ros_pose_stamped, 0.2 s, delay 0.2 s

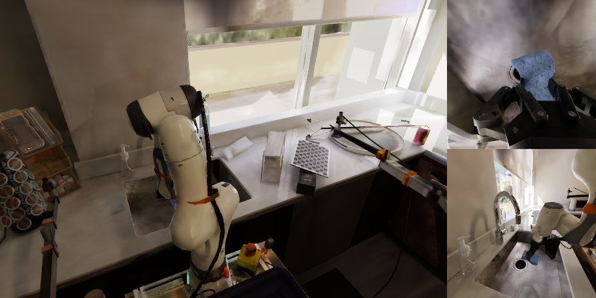R 485 1 -10, 27 -14 -95, 30 95 -5, 48. Camera -554 176 904, 78 -33 -53, -38 -92 0
pose: {position: {x: 0.4846, y: 0.0015, z: -0.0103}, orientation: {x: 0.146, y: 0.977, z: -0.049, w: 0.144}}
gripper: {position: 0.0475}

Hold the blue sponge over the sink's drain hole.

pose: {position: {x: 0.5155, y: -0.0182, z: -0.0613}, orientation: {x: 0.121, y: 0.981, z: -0.030, w: 0.152}}
gripper: {position: 0.0087}
